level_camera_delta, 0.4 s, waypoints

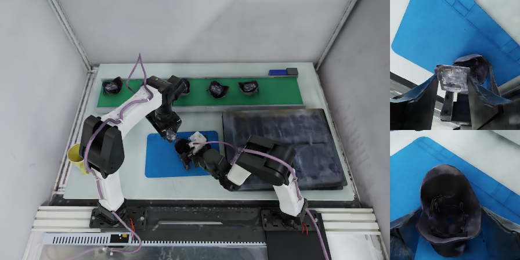R -47 922 441, -66 25 71, 73 -1 69, 76. L -115 827 467, -13 99 8, 77 4 64, 39. Camera 950, -2 86 50, 100 2 0

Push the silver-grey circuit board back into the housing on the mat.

R500500500500500500486 L553533481490497489489
